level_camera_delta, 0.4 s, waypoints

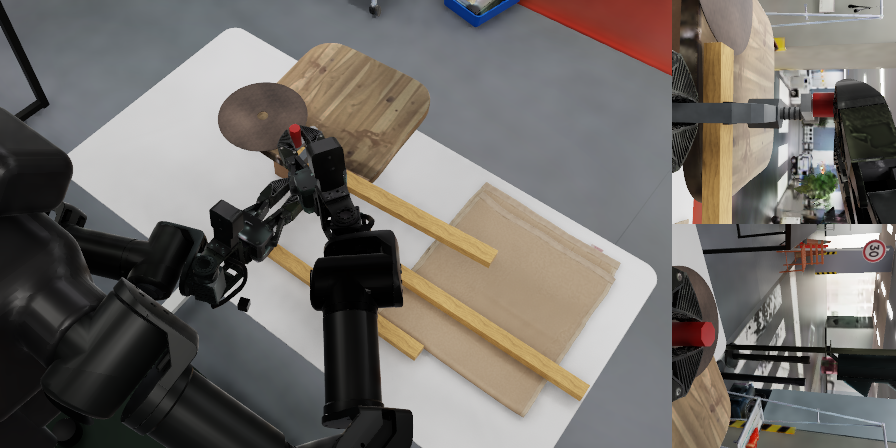R -79 941 794, -35 17 92, 93 -2 36, 18. L -81 1063 773, 56 7 82, 83 0 -56, 14. Camera 1270, -1 84 54, 100 1 0

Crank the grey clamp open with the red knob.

R505500497500500500482 L500501500500500500486
